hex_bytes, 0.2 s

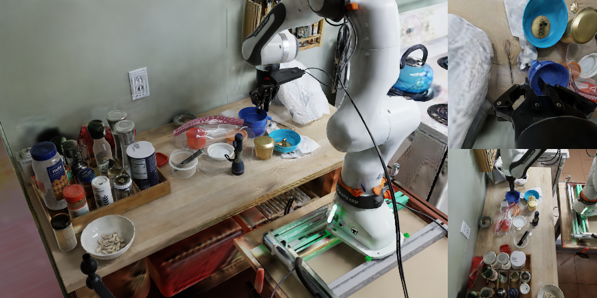R 148 834 1362, -5 100 -7, -75 -8 -65, 30. Camera 915, 0 60 80, 100 0 0

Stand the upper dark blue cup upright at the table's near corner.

8007FF7FB800800800A99
